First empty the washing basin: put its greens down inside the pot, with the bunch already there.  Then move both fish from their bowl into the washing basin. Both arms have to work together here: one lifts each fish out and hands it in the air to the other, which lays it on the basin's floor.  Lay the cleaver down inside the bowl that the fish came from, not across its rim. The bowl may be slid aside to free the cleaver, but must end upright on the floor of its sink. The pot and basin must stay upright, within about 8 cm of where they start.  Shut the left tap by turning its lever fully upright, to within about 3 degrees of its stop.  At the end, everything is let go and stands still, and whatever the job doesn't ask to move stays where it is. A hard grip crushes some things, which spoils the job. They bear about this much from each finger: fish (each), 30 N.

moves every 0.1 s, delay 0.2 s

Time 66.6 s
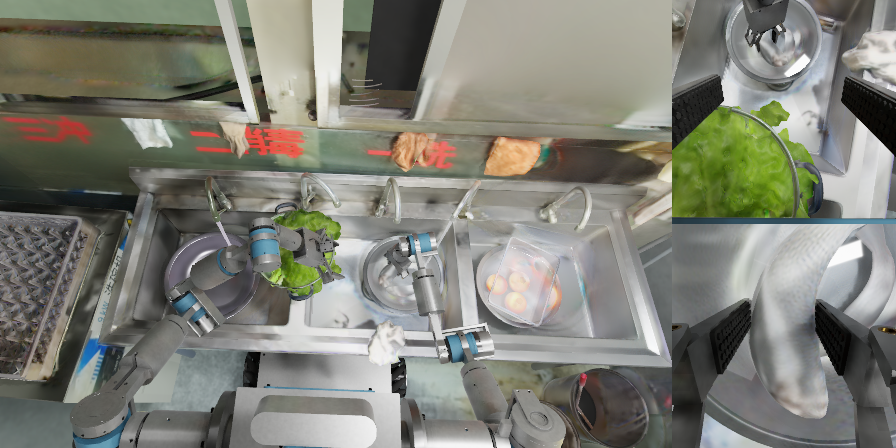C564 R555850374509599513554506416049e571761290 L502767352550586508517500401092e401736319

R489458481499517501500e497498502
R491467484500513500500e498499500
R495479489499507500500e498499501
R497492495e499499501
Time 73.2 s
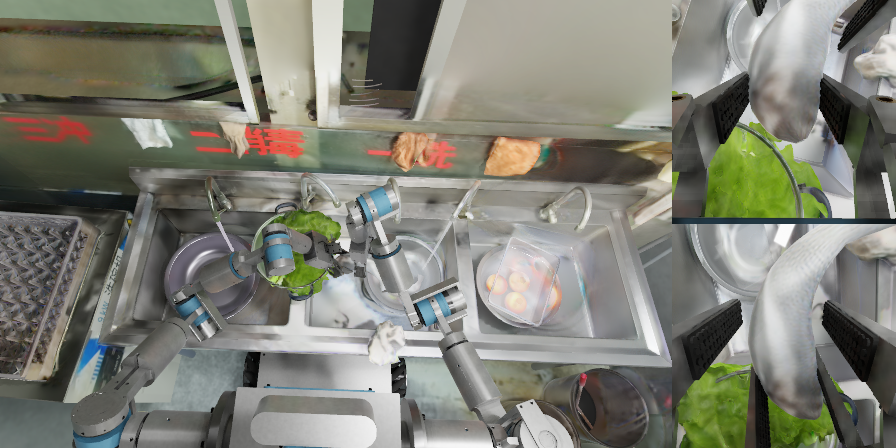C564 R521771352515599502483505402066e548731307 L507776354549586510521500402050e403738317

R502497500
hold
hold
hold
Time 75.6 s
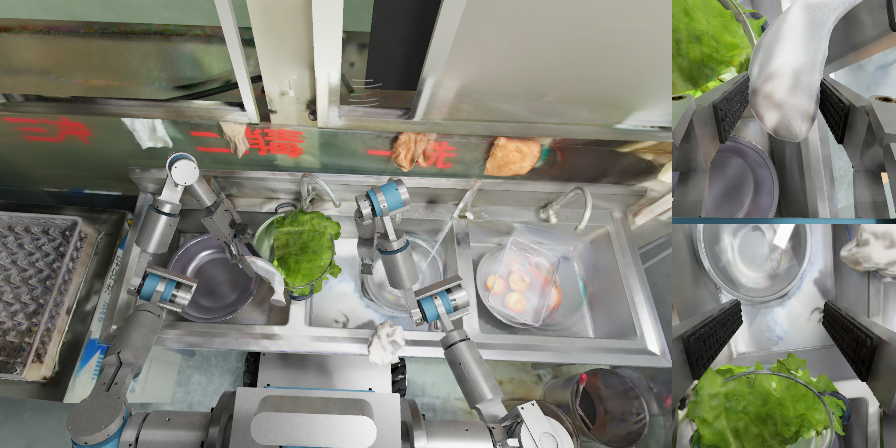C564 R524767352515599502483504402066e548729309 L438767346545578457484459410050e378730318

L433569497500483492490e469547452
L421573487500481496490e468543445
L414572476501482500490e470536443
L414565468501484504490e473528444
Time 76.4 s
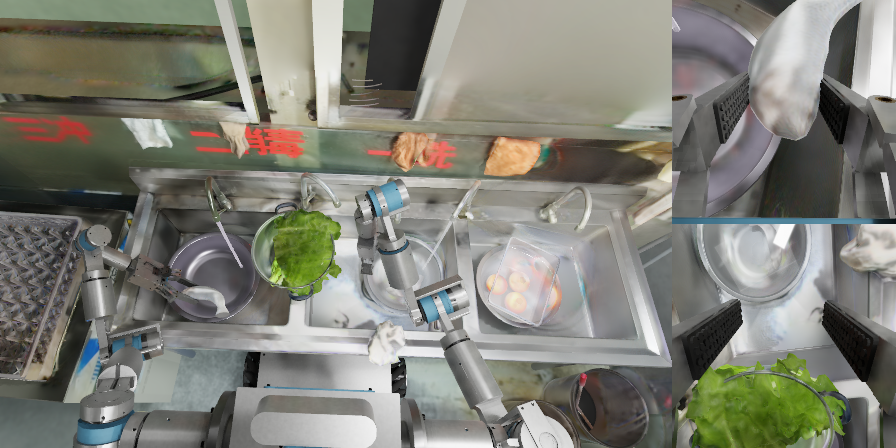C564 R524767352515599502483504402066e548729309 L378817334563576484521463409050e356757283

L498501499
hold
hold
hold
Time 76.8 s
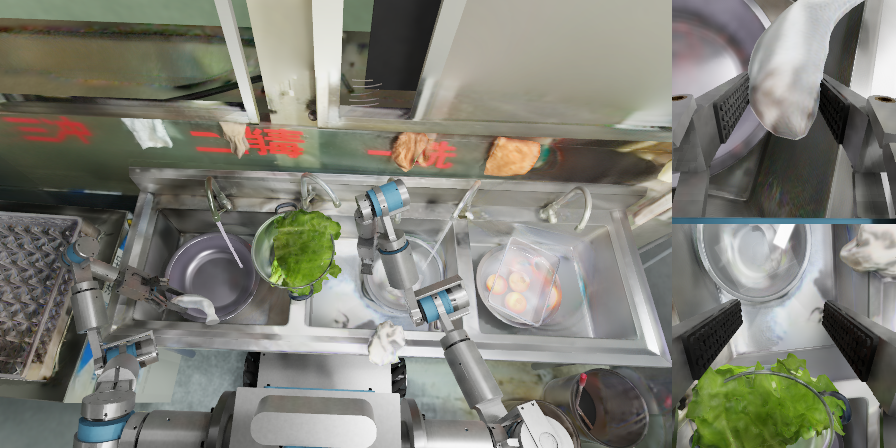C564 R524767352515599502483504402066e548729309 L374819331562577485524463410050e355759278

L500504502501499501490e501502498
L502513507501496502490e505506494
L505525513502491504490e509511489
L506535518503487506490e514516482
L505542521504484507490e517518477
L503545522505481507490e520519472
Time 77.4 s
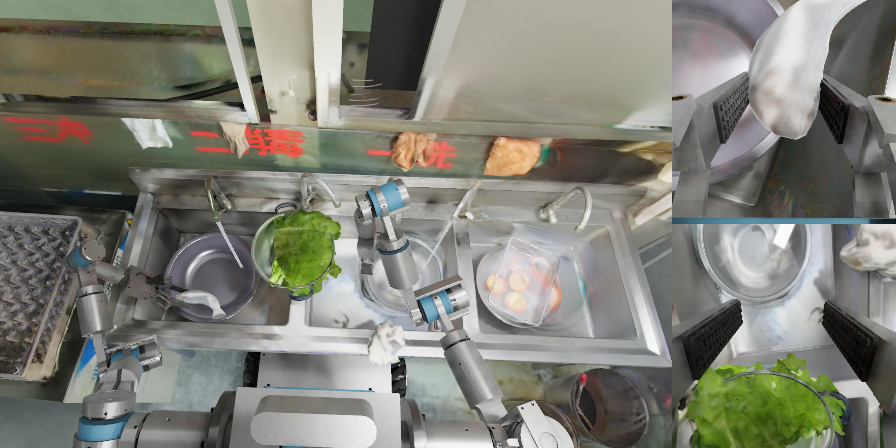C564 R524767352515599502483504402066e548729309 L376828338559581496536469412050e358763273

L500544522506479507490e522519468
L496541521506478507490e523518465
L492535518507478506490e523515464
L488528515508479506490e523513463
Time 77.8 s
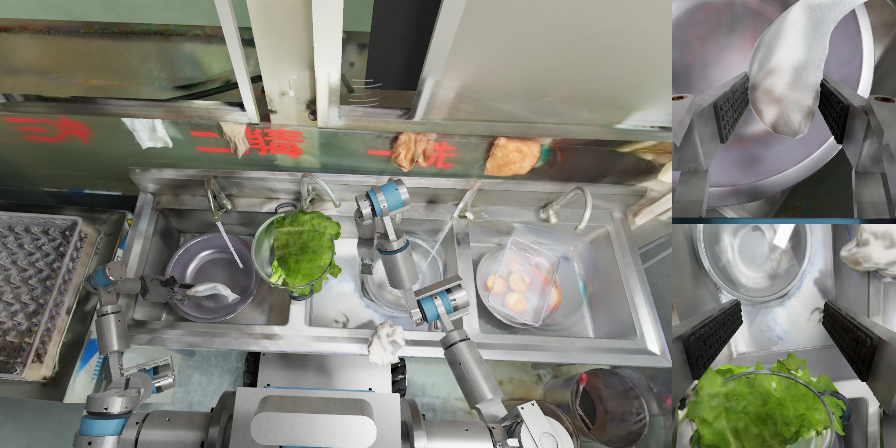C564 R524767352515599502483504402066e548729309 L375846348548586520565481426049e366770261

L486521511508480505490e522510464
L485514508508482504490e520507467
L485509504507485504490e517505473
L488505502505489503490e513503480
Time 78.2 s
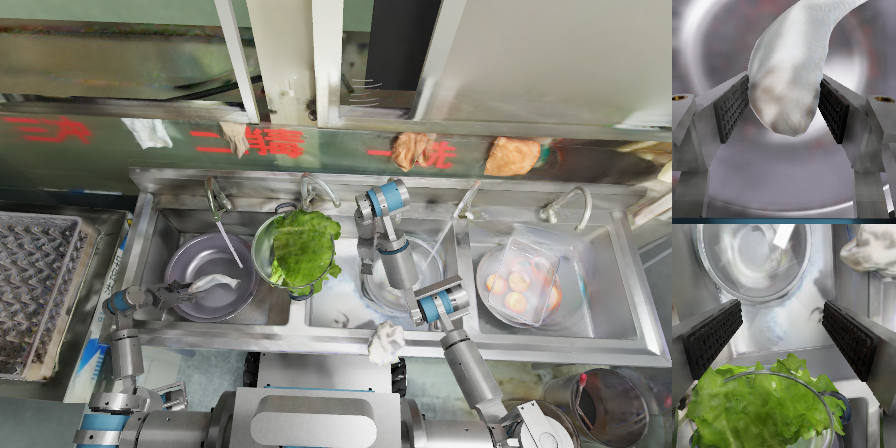C564 R524767352515599502483504402066e548729309 L370855354532584543585494447049e374775247

L493502500503494501490e507501489
L497501500e502500496
hold
hold
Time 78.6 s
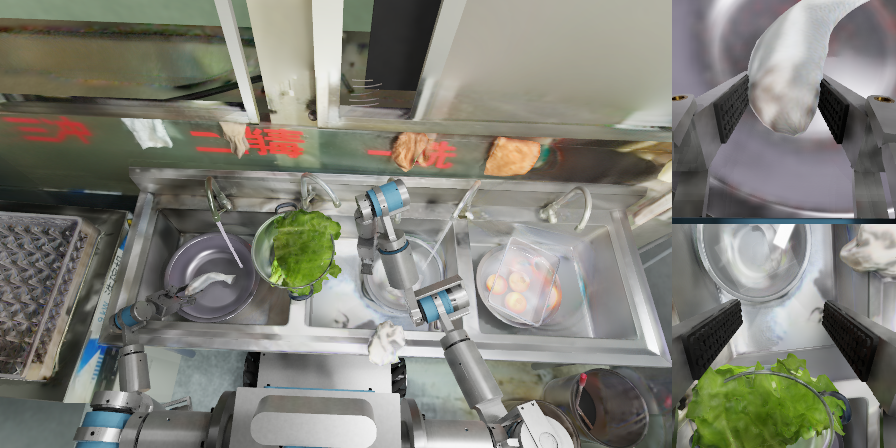C564 R524767352515599502483504402066e548729309 L366857353526583549590498456049e378776240

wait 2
L500503505
L500506510
L500506512
L500506513
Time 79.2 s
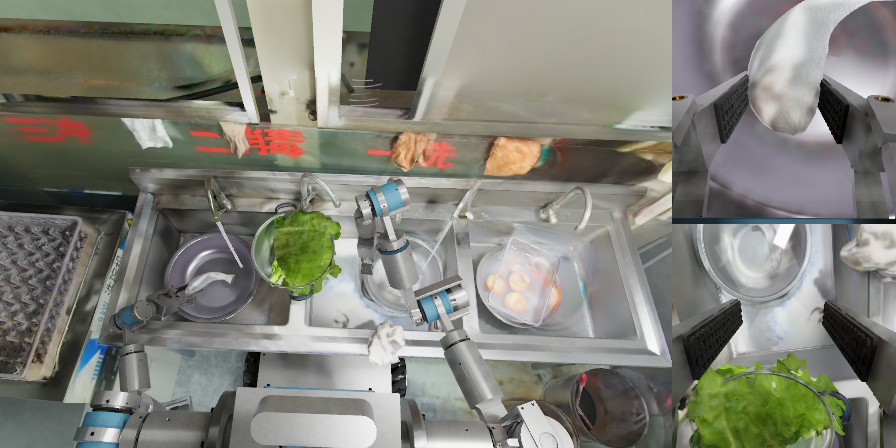C564 R524767352515599502483504402066e548729309 L367858356526583549590498457049e378776242

L500505509
L500504509
L500506511
L500506513
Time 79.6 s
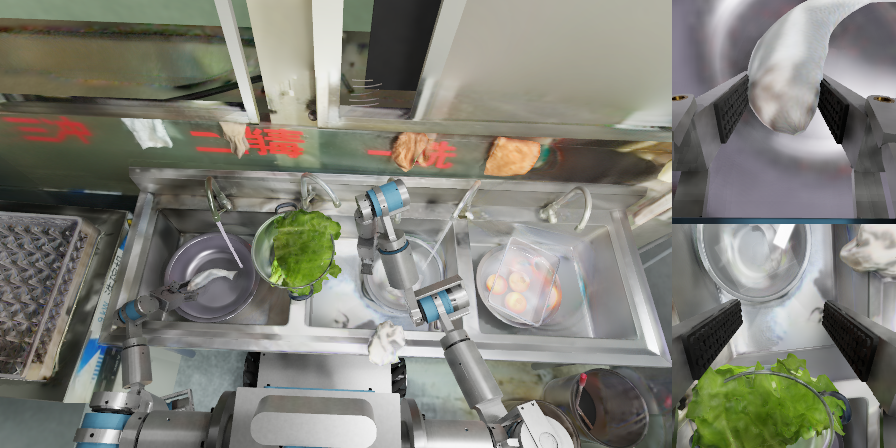C564 R524767352515599502483504402066e548729309 L367861360526583549590498457049e378776246

L500506513
L500504509
L500505505
L500508504
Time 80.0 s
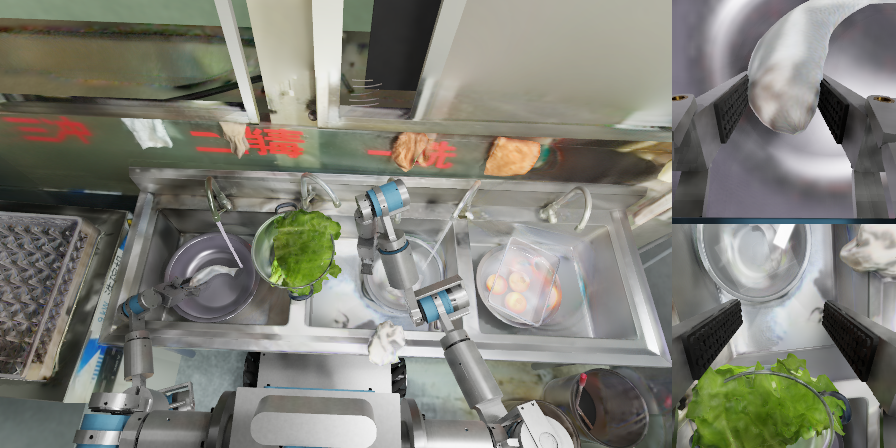C564 R524767352515599502483504402066e548729309 L367864364526583549590498457049e377776250

L500509504
L500508504
L500506504
L500504503
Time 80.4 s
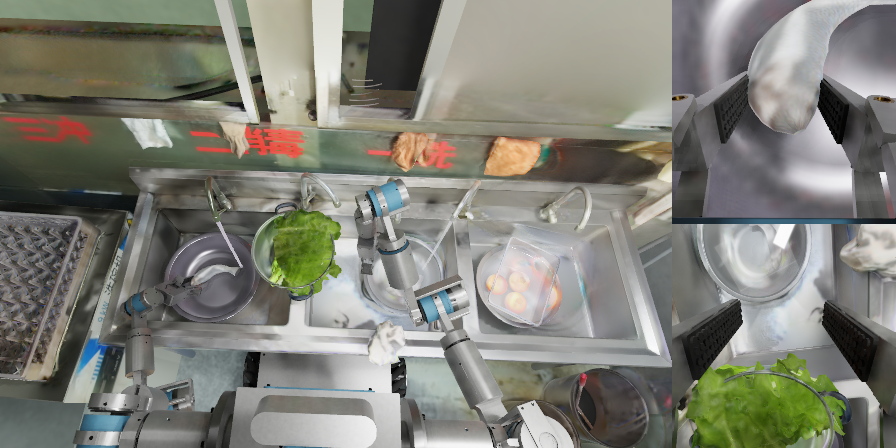C564 R524767352515599502483504402066e548729309 L367868365526583549590498457049e377775252

L500502501500500500518
L500501500500500500518
L500500500500500500515
hold
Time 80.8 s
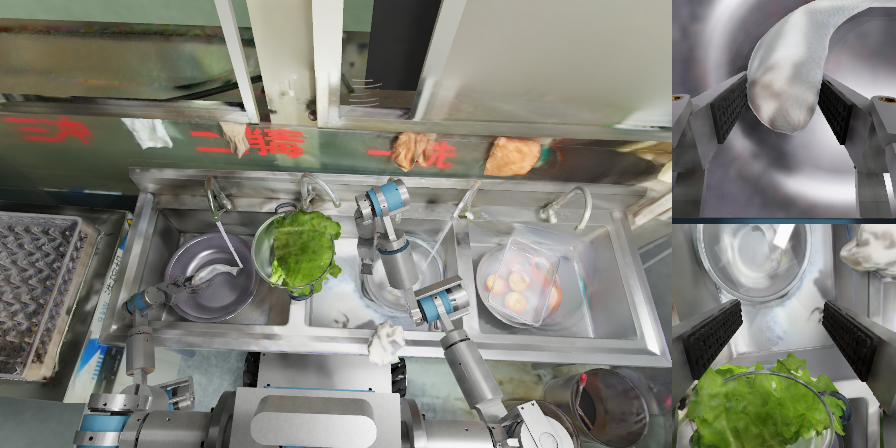C564 R524767352515599502483504402066e548729309 L367868367526583550590498457062e377775253

hold
hold
hold
L500494500
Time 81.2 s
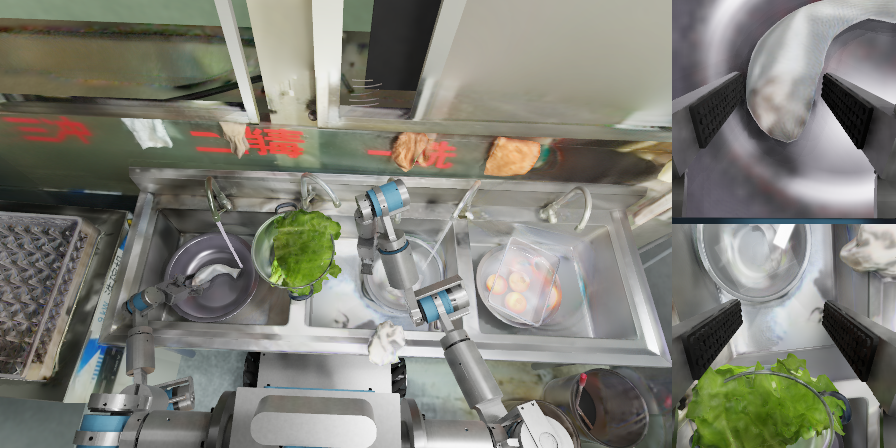C564 R524767352515599502483504402066e548729309 L367868367526583550590498457065e377775253

L500488500
L500486500
L500486500
L500487500
L499487499500500500493
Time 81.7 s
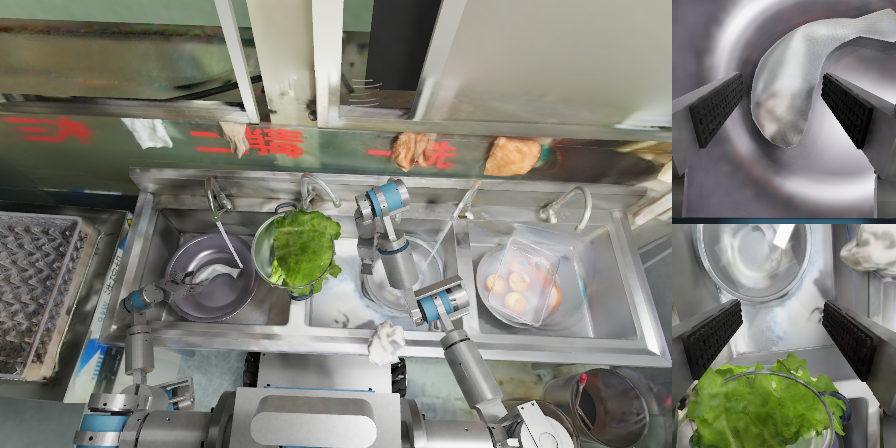C564 R524767352515599502483504402066e548729309 L368862368526582550590498456065e377775253

L500486499500500500493
L500489500500500500493
L500496500
hold
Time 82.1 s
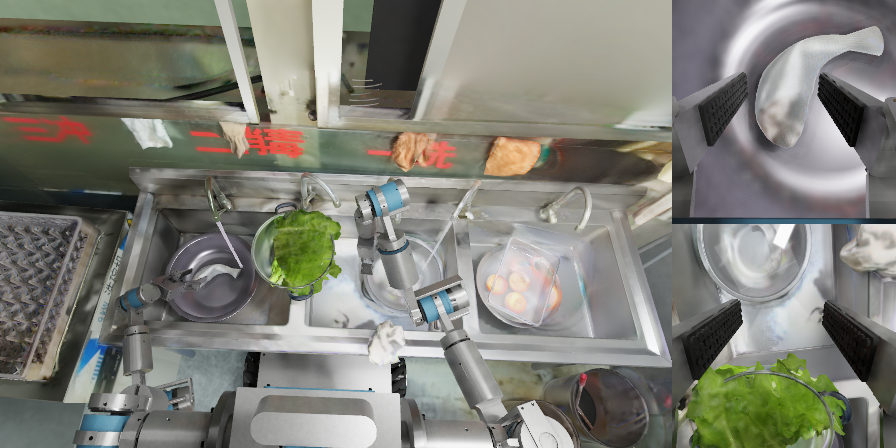C564 R524767352515599502483504402066e548729309 L368856368526582550590498456058e377775252

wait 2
L504488507501502500500e497499504
L518457525503507499500e486495515
L536420540505514498500e472489528
L551392538506522498500e461481538
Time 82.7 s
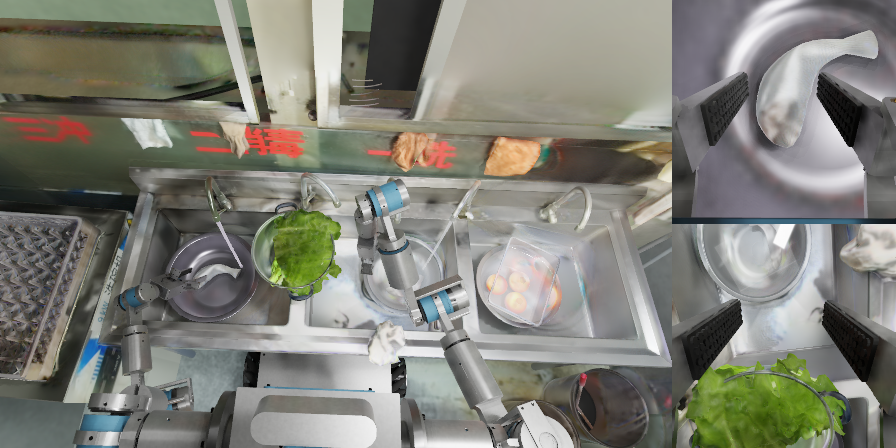C564 R524767352515599502483504402066e548729309 L371850371529582549588498452058e373773256

L559385516504527501500e455473543
L557394489501529506500e455467542
L545414464498529511500e458463538
L527437452496525513500e463463531
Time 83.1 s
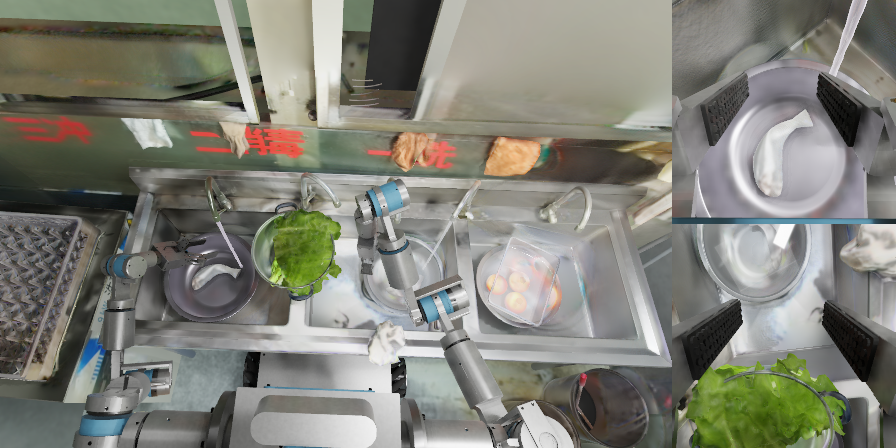C564 R524767352515599502483504402066e548729309 L395804377545580539565501424058e358764270

L510460454496519513500e472469521
L501479469498512509500e483481511
L499492488499504504500e493492504
L500499498
